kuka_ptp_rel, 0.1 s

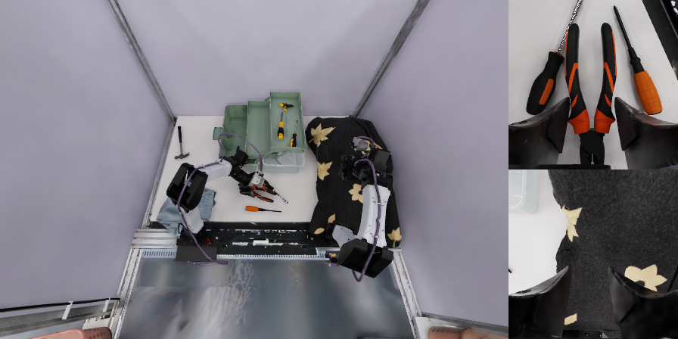R joints -21 57 58 -50 -18 -18, 252 -355 209, 70 6 -71, 8 -100 -1, 49. L joints -31 102 59 -35 50 76, 227 39 54, -28 -73 -62, -93 37 -1, 57. Camera -177 29 982, 49 2 -87, 1 -100 -2

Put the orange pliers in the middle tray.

R: GRIP(49.7)
L: PTP_REL {A1 0.00, A2 -0.09, A3 -0.10, A4 0.20, A5 0.02, A6 -0.07}
L: GRIP(16.1)
